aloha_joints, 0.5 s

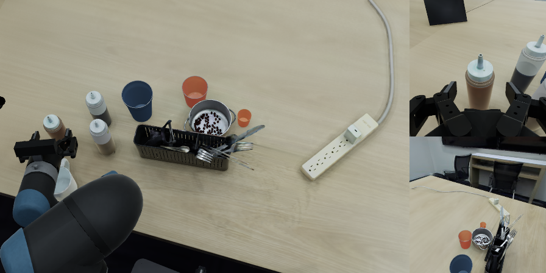R joints -116 -44 110 -211 -119 18, 298 634 139, 75 43 -51, 50 -87 1, 72. Camera -26 52 1360, 36 17 -92, 42 -91 0
[-2.032, -0.760, 1.917, -3.678, -2.071, 0.323, 0.84]

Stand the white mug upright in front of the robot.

[-2.000, -0.831, 1.972, -3.662, -2.099, 0.340, 0.59]
